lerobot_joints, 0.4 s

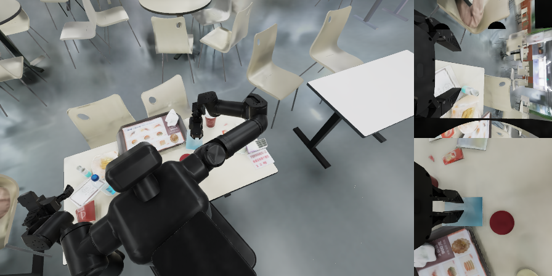R joints 56 -83 -38 -114 19 -26 73, 310 -403 38, 1 0 -100, 66 75 0, 23. L joints 0 10 23 -132 -28 66 -61, 481 358 109, 79 -17 -59, -23 -97 -2, 108. Camera -237 -17 1055, 41 -35 -84, -65 -76 0
{"right_j1.pos": 56.2, "right_j2.pos": -82.7, "right_j3.pos": -38.4, "right_j4.pos": -113.6, "right_j5.pos": 19.0, "right_j6.pos": -25.5, "right_j7.pos": 73.1, "right_grip.pos": 22, "left_j1.pos": 0.5, "left_j2.pos": 9.7, "left_j3.pos": 23.1, "left_j4.pos": -132.1, "left_j5.pos": -27.6, "left_j6.pos": 65.9, "left_j7.pos": -60.6, "left_grip.pos": 100}

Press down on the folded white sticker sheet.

{"right_j1.pos": 56.6, "right_j2.pos": -83.1, "right_j3.pos": -37.8, "right_j4.pos": -113.2, "right_j5.pos": 19.6, "right_j6.pos": -25.4, "right_j7.pos": 72.0, "right_grip.pos": 20, "left_j1.pos": 0.5, "left_j2.pos": 9.7, "left_j3.pos": 23.1, "left_j4.pos": -132.1, "left_j5.pos": -27.6, "left_j6.pos": 65.9, "left_j7.pos": -60.6, "left_grip.pos": 100}
